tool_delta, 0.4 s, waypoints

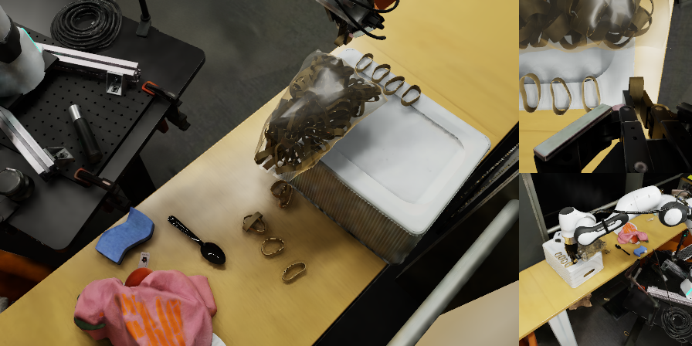R 181 680 654, 2 100 2, -72 0 69, 12. Camera 900, 1 89 45, 100 -1 0

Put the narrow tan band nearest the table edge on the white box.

R491486530500496497489
